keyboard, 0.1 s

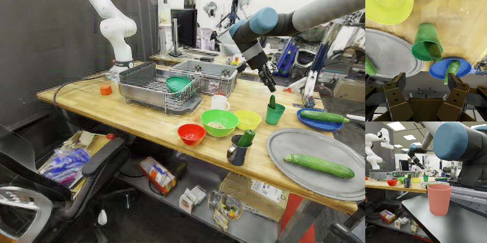R 395 279 724, 60 75 -27, 41 1 91, 66. Camera 454, 1 54 84, 100 -2 0

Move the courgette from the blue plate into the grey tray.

> d3 r5 s1
